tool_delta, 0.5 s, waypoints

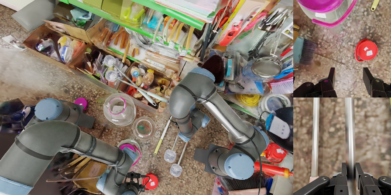R 277 1406 107, 0 92 -40, -90 17 41, 15. L -80 1130 -252, 0 100 0, 100 0 -6, 46. Camera 1509, 0 97 24, 100 0 0

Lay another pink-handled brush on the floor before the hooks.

R478511561500500500489 L500500500500500500500
